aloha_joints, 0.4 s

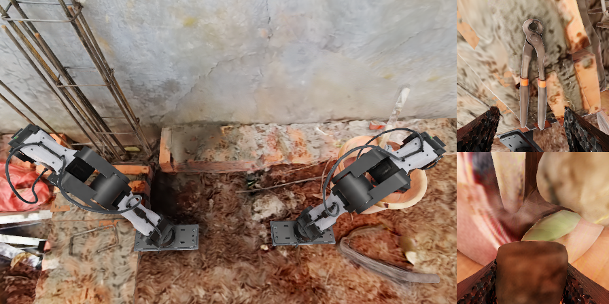R joints -63 93 70 -69 4 -43, 115 -479 96, -8 0 -100, -35 -94 3, 53. L joints 57 102 86 -77 0 -5, 168 489 118, -3 -6 -100, 88 -48 0, 66. Camera -177 32 948, 46 -2 -89, -4 -100 0
[0.997, 1.780, 1.494, -1.351, 0.006, -0.088, 0.70, -1.092, 1.621, 1.226, -1.203, 0.075, -0.749, 0.56]

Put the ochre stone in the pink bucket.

[0.997, 1.780, 1.494, -1.351, 0.006, -0.088, 0.70, -1.094, 1.654, 1.196, -1.163, 0.049, -0.755, 0.53]
